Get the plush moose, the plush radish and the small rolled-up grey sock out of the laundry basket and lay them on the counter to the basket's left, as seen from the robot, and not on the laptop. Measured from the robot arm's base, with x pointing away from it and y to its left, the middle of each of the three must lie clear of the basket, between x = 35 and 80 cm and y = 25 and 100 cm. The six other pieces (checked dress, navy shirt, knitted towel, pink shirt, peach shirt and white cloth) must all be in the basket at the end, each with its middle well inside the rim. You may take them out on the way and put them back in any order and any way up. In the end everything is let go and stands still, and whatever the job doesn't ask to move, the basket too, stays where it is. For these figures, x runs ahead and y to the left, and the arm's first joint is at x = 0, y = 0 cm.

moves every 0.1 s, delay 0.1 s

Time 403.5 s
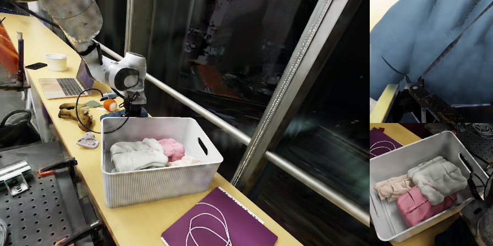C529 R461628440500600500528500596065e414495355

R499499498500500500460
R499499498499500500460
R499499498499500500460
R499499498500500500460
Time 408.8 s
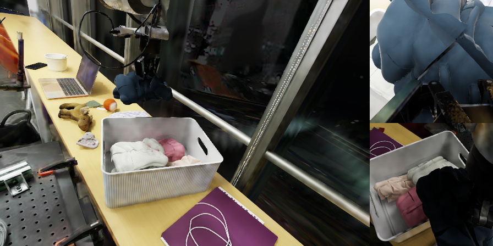C529 R477563423500600499537501593041e406467330

R520499462
R516499469
R518499467502498501490
R520499466503498500490
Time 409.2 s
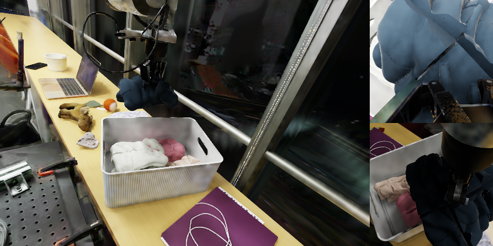C529 R483563414500600497538502593041e407465327

R523499463503498500490
R518499471503498500490
R519499471504498500490
R520499470504498500490
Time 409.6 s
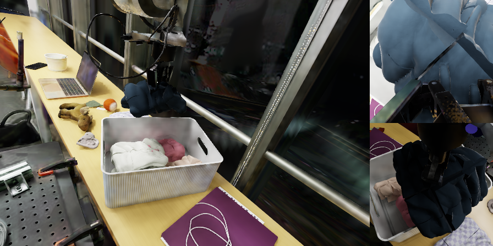C529 R491563404500600496539503592041e409464324

R524500466504498500490
R518500473504498500490
R519503473504498500490
R520506473505498500490
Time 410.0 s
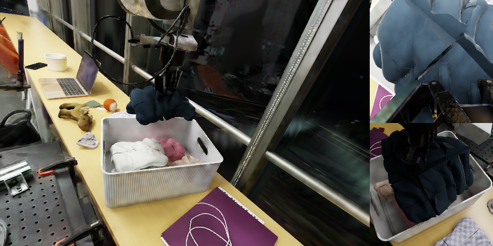C529 R498563394499600496540504592041e410464322

R523508469505498500490
R518507476505498500490
R514518481505499500490
R510530487505499500490
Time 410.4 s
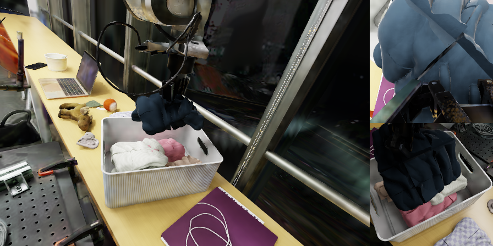C529 R504565385499600496541504591041e412464320

R509541489504499499490
R508534493504498499490
R506539497504498500490
R504541501504498500490
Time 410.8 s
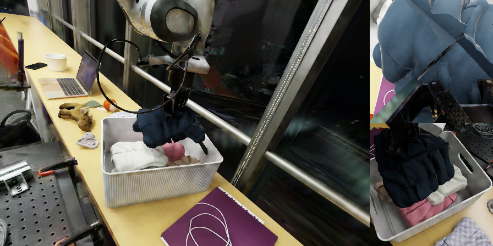C529 R506575382499600496542504591041e414465321

R503547503504499500490
R502539503504499499490
R502541503504499499490
R502540503504498499490
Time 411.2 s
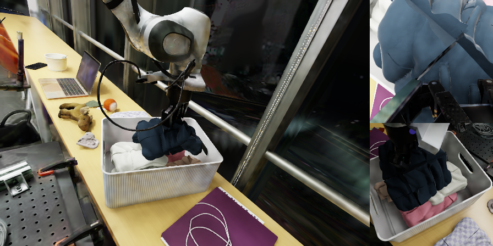C529 R506586382499600496542504591041e417468324

R502539503504498500490
R501531503504498500490
R501528503504498500490
R501524504504498500490
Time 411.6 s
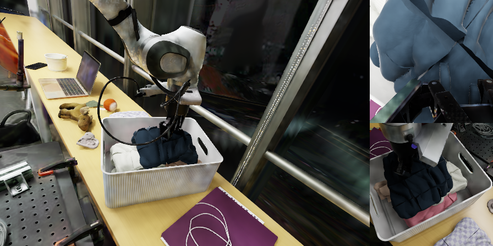C529 R507596382499600496542504590041e420471327

R501522504504498500490
R501519503504498500490
R501517503504498499490
R501515503505498499490
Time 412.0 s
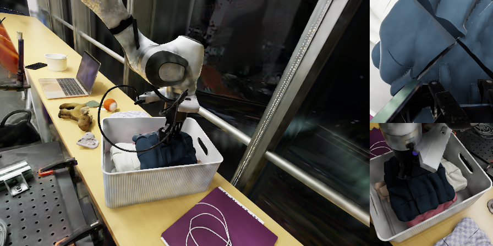C529 R507600382499600496542504590041e421473328

R501515504505498500490
R500515503505498500490
R500515503504498500490
R500514503504498500490
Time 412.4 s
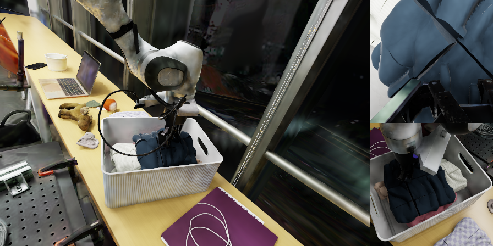C529 R507603382499600496542504590041e422474329

R500511503504498500490
R501508503504498500490
R501506503504498499490
R501505503504498499490
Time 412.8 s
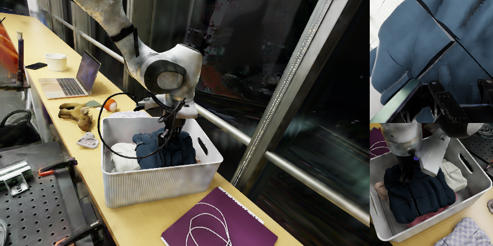C529 R507605382499600497542503591041e423475330

R500505502504499500490
R499504501
R499502500
hold
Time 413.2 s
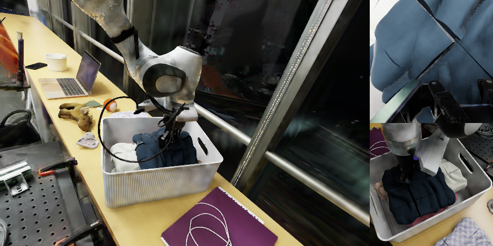C529 R507606382500600500541500591041e423475329

hold
hold
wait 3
R499499500499500500532
R499498500499500500532
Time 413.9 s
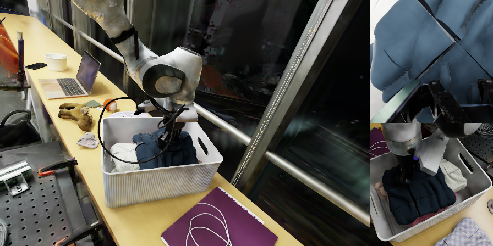C529 R507606382500600500541500591041e423475329

R499498500499500500532
R500497500499500500523
R500488499499500500514
R500480499
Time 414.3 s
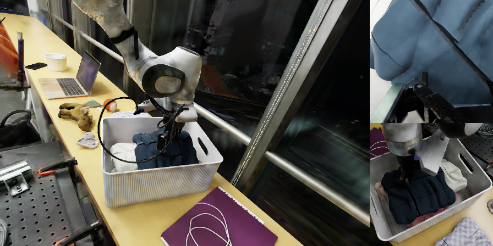C529 R507606383500600501541500591072e423475328

R499461498
R497445496
R489429492498499500500
R483419489498498500500
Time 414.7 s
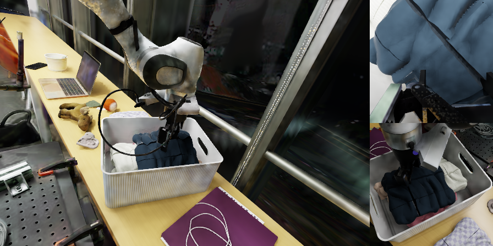C529 R507595384500600502540498592072e419471326

R475436499497497500500
R468457510497498500500
R465477520497498500500
R472492516496499500500
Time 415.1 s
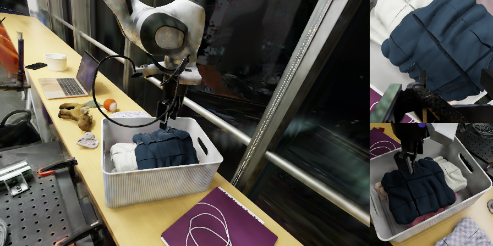C529 R500578389500600504536497593072e413464321

R475498519496500500500
R477499521496500500500
R476498526496500500500
R481498522496500500500
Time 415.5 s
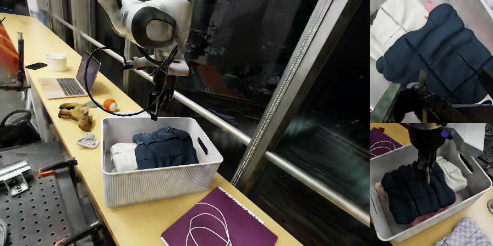C529 R491578398500600503534497594072e410464322

R482498525496501500500
R483498528496501500500
R482499533496500500500
R487500528496500499500
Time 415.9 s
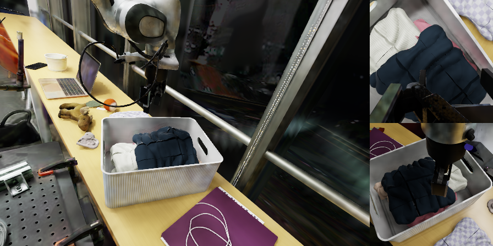C529 R484577407499600504532497595072e408464325

R487501530496500499500
R486502531496500499500
R484501535496500499500
R488501529496501499500
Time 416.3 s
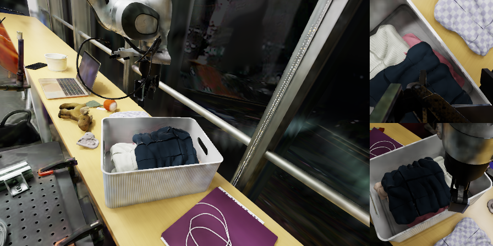C529 R477577417499600504529497596072e407466328

R488501531496501499500
R487502532495501499500
R485502536495500499500
R489502530496500499500
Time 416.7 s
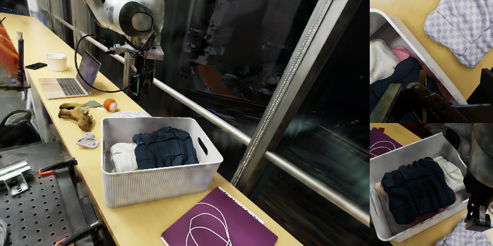C529 R470577427499600503528497596072e407468333

R490508532496500499500
R491514533496500499500
R490518536496500498500
R494517530496500498500
